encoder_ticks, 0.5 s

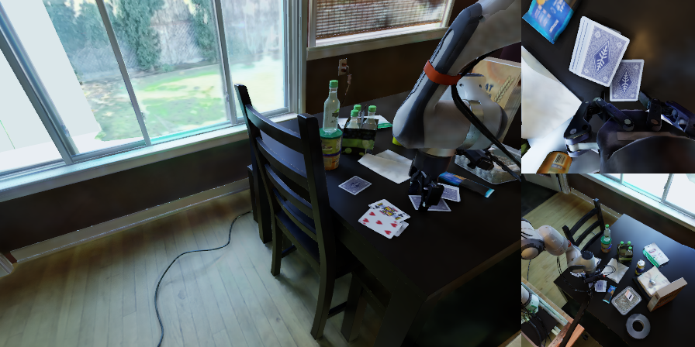R joints -15 25 -10 -140 17 165 -96, 424 -218 3, 1 0 -100, -81 58 0, 78. Camera 103 396 492, 77 -33 -55, -44 -90 -7
1877,2335,1939,458,2244,3925,957,78

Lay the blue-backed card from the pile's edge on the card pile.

1887,2332,1928,461,2235,3913,967,53
